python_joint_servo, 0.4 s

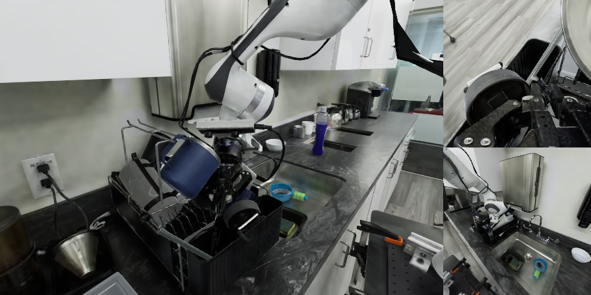R joints 13 25 -9 -118 57 105 42, 481 233 186, -33 75 -58, 94 34 -10, 16. Camera 241 564 472, 54 -77 -34, -82 -57 -1
arm.servo_j([0.230, 0.431, -0.149, -2.054, 1.001, 1.826, 0.725])
arm.gripper.move(0.016)

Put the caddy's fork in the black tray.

arm.servo_j([0.212, 0.458, -0.157, -1.972, 0.924, 1.736, 0.793])
arm.gripper.move(0.000)
